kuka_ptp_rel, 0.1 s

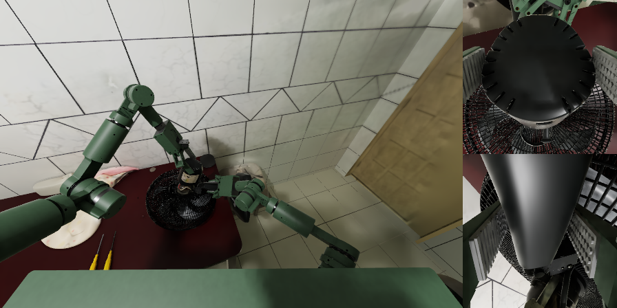R joints 134 -114 39 43 24 -39 -45, 618 113 138, 45 62 -64, -86 10 -51, 46. L joints -147 -96 119 -73 -44 110 41, 594 171 334, 0 -37 -93, -100 -6 2, 80. Torso joints 270. Base. Camera 110 0 847, 74 0 -68, -1 -100 0

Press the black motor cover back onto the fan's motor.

R: GRIP(1.9)
L: PTP_REL {A1 0.73, A2 0.35, A3 0.02, A4 -0.45, A5 0.15, A6 -0.23, A7 0.26}
L: GRIP(60.5)
